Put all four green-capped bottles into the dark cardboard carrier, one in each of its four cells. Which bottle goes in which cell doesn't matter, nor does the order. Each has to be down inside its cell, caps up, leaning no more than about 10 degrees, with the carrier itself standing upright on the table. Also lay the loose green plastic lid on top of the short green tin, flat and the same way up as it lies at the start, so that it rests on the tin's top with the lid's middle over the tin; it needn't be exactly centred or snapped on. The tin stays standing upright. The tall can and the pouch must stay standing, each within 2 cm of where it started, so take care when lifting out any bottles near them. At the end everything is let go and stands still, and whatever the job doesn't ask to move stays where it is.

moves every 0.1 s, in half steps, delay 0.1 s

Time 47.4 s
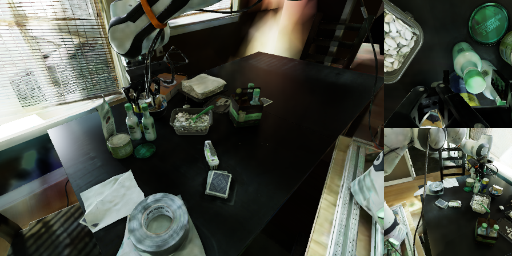C537 R448601413503600500417502444056e545497354

R485510505502500507460
R485506505500500506460
R485506505500500504465
R486506503500500504474
R486506503500500504475
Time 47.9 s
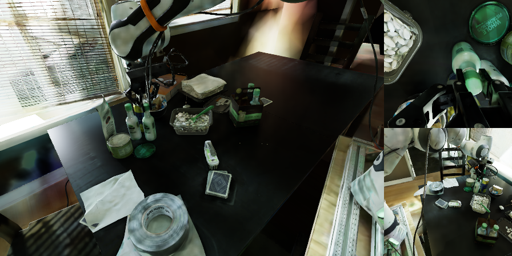C537 R448602413502600500417502444026e545498355

R486506503500500504475
R488506502
R492506503
R493506502
R496506500
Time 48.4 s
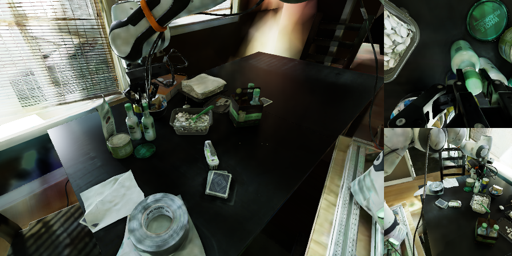C537 R446602413501600500417501444025e544498355

R496486500
R497464501
R498430499
R500398500
R506368496
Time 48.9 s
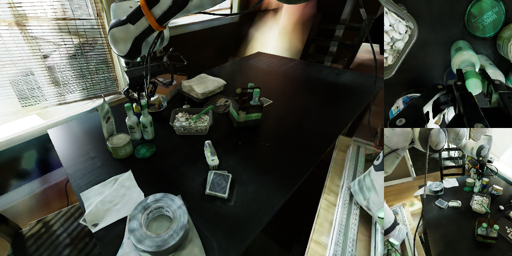C537 R444599414499600501417499444025e545497354

R516350491
R531342493498500495490
R542342493496500494490
R561350498496500494490
R577356502496500494490
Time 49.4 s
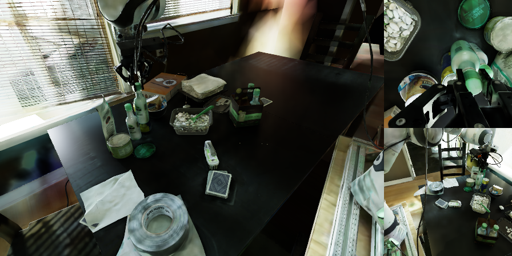C537 R444576415497600501418498443025e549490353

R607370508497508492490
R632384509497516492490
R666408510497524492490
R691428507497528492490
R709450505496532494490
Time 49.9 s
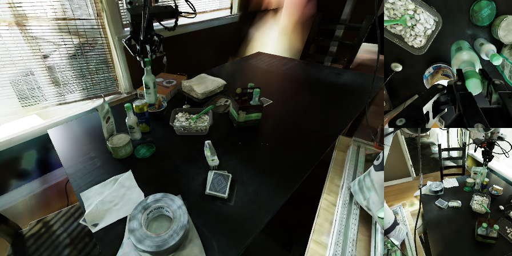C537 R460559422499600501414500449025e559477351

R714466503497532497490
R717476500496532499490
R717480495496532500490
R713482494497532501490
R709480492497532501490
